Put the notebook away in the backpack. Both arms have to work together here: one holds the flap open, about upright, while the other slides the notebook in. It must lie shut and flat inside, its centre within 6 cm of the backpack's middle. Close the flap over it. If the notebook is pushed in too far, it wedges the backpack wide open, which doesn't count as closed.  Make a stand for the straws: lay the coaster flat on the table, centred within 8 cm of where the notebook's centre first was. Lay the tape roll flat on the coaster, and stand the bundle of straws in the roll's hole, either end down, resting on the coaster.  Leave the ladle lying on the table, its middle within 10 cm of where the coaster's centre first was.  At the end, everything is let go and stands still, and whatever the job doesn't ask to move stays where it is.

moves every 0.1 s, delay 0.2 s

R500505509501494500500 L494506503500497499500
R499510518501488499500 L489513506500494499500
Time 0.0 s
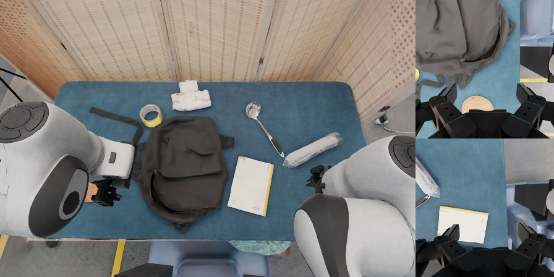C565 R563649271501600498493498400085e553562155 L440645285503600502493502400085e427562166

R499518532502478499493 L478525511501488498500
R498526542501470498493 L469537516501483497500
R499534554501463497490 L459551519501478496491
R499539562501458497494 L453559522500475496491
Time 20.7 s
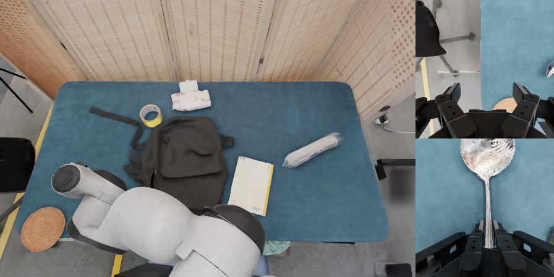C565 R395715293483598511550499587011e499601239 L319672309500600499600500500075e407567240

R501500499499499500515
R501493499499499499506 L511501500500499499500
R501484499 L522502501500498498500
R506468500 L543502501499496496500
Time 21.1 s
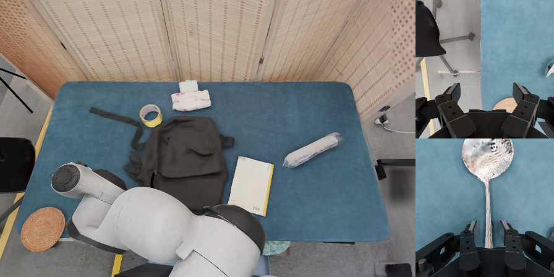C565 R395715293482598511550499587034e500601239 L319672309500600499600500500075e407567240

R513454500 L562502502498494494500
R525435501 L583502503497491492500
R536422501498500498500 L596501501496490490500
R558423502498503498500 L604501498495489490500
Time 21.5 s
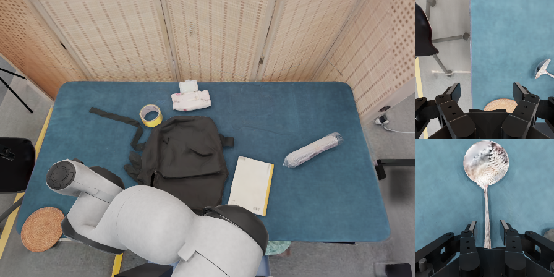C565 R394708295481598512550499586034e501598238 L329673310504600499600496503075e410565238

R577430502497507498500 L606501496495489489500
R598454503496512497500 L606501494495488489500
R611474504495516496500 L605501494496488489500
R619490504495520496500 L604501494496487489500
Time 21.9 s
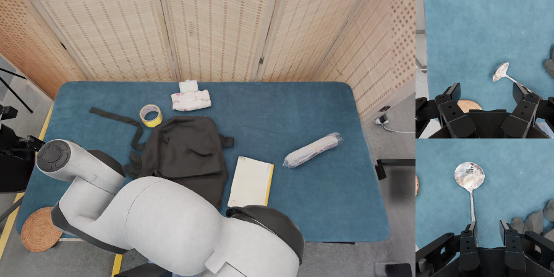C565 R404687301481597514555499583034e511585236 L358674313515599496598485512075e417560231

R620497504496522498500 L603501494495487489500
R619498505497524499500 L602500494495488490500
R618497504497525499500 L601501495495488490500
R616495504497525499500 L601502494496490491500
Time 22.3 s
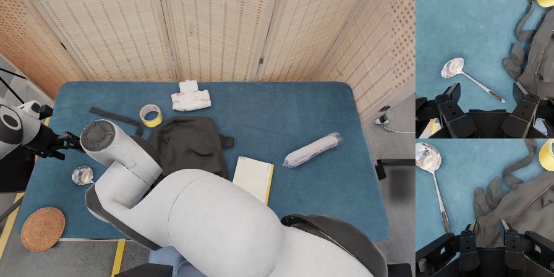C565 R434683309486598513570500572034e525572232 L388675314527596495594475522075e422557224

R614494504498526500500 L599503494496491492500
R612494505498526500500 L596506490499497497500
R610494505498526500500 L593509487502502501500
R608496504498526500500 L591513481506511507500
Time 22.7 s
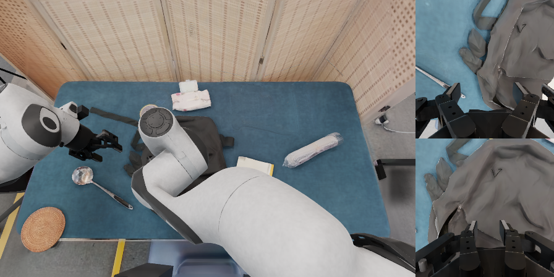C565 R467682317491599514585500553034e536565227 L419675313538592493589466530075e426556219

R606498504498526501500 L589515476509517511500
R603505500498527501507 L585518469513526516500
R601512496498527501507 L579520464516533520500
R595523488498527501515 L572521460519539524500
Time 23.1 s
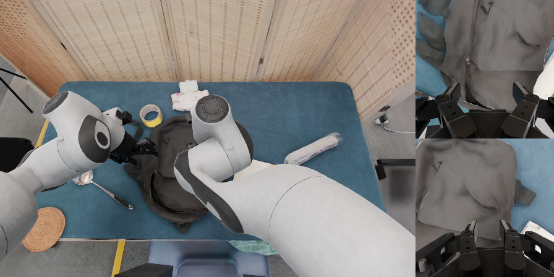C565 R499682324496599514595499530035e544561223 L448679309532594493594469515075e431554214

R590532483498527501510 L567521459521543526500
R580538478498526501518 L561519461521542526500
R571541476498525501510 L557518463520541524500
R558538478499521501515 L552516468518538521500
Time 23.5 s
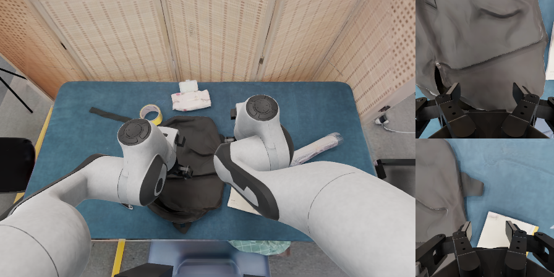C565 R533689325501599512600499501052e550561224 L473687297504600504594498465075e436554208

R549535480499518501507 L549516471517535519500
R536527483499514501509 L547516475516533518500
R528521486499512501500 L547518477515532517500
R516513488500508501500 L546518480512529515500
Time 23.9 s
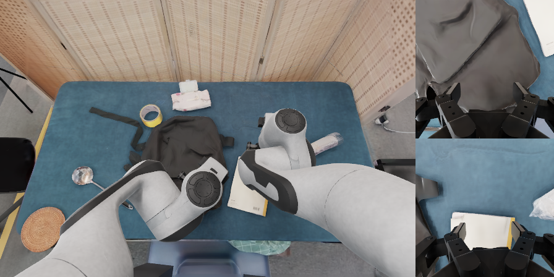C565 R548698322503599511599499485067e553562227 L487690288487597522573524436075e441554205

R508507490500505501500 L544517483510526513500
R503504490500504501500 L537513490508519511500
R501502490500503501500 L531510495507514509500
R501502490500503501500 L522507500504508505500
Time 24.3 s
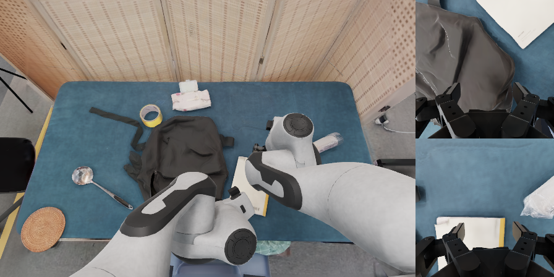C565 R553702321504599510598499479070e554563229 L499694279482590540544544422075e445555208

R501502490 L516505502502503502500
R501501490 L511503504
R501500492 L508502505
R501498495 L507501504
